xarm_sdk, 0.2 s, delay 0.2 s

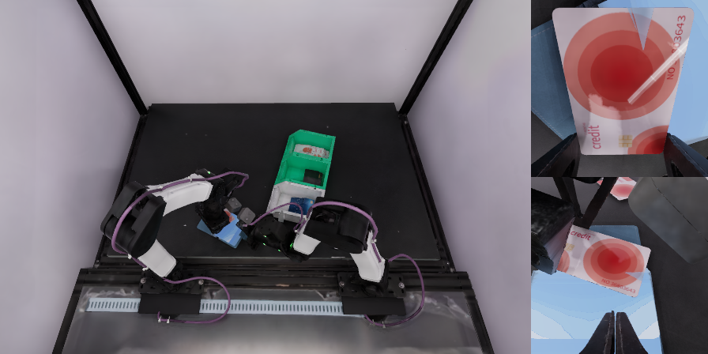R 185 107 32, 44 79 -42, 87 -49 0, 0. L 185 198 37, -9 13 -99, -76 -65 -2, 53. Camera -182 -3 965, 51 3 -86, 2 -100 -2
right.set_servo_cartesian([184.6, 106.8, 31.7, 179.6, -65.1, 61.1])
right.set_gripper_position(0)
left.set_servo_cartesian([184.9, 198.2, 36.6, -178.7, 9.0, -48.9])
left.set_gripper_position(519)

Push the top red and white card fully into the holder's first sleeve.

right.set_servo_cartesian([183.9, 105.9, 29.4, 179.6, -64.3, 60.9])
left.set_servo_cartesian([187.1, 200.6, 37.6, -177.3, 9.3, -48.2])
left.set_gripper_position(489)
